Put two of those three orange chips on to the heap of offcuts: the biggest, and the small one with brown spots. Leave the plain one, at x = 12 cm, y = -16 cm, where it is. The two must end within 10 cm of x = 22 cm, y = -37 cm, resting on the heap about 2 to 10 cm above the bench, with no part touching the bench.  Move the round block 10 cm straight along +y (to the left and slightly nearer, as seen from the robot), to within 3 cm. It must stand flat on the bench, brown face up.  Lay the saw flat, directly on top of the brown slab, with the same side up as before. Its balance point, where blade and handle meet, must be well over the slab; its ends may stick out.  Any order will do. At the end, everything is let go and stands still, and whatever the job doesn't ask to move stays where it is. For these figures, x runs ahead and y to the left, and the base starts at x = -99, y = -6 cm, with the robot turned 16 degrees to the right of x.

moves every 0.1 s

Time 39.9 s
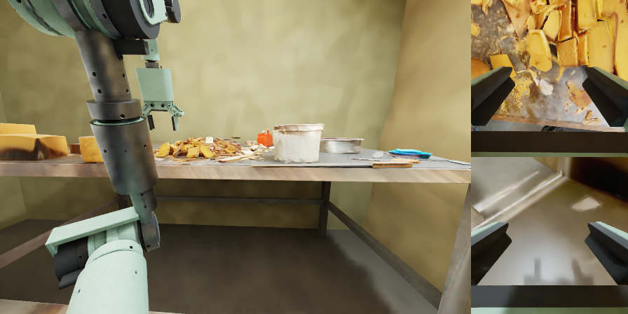C509 R700692289554564555569503428077e602653186 L436503397497594533600502504073e447464304 E546510

L496502488e500503487
L499500498
hold
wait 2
L498504503503500499496
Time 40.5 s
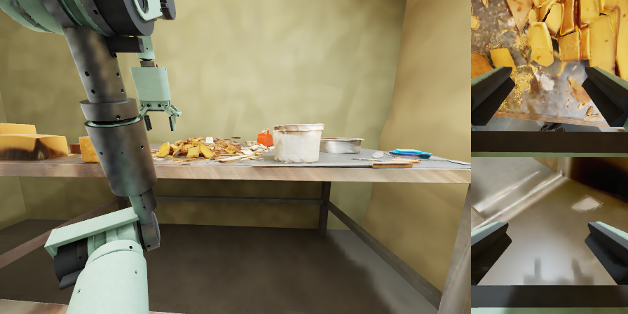C509 R700692289554564555569503428077e602653186 L435504394498594535600500505073e446465300 E546510

L497508506505500497500
L496509506506500495495
L496509506506500495500
L498505503504500497500
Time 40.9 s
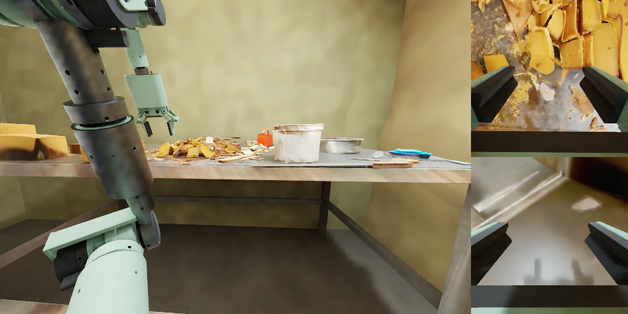C509 R700692289554564555569503428077e602653186 L433508397503591542600494504069e444467294 E546510

L498505503503500498500
L497506505504500497500
L497505504504500497500
L498505504503500498495
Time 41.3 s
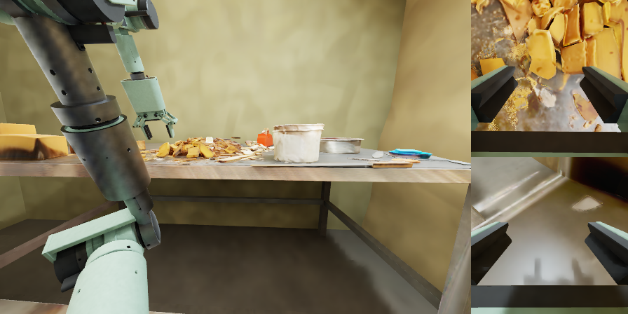C509 R700692289554564555569503428077e602653186 L432510398506589546599491504069e442468291 E546510

L498505504503500498495
L498505503503500498494e489504491
L498504503503500498500e488503492
L498503503503500498500
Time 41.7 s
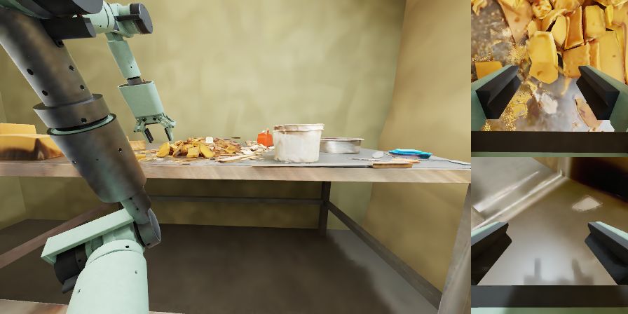C509 R700692289554564555569503428077e602653186 L431512400509586550599488503063e439469288 E546510

L499503502502500498500
L499503502502500498500
L499503502
L499502502502500499500
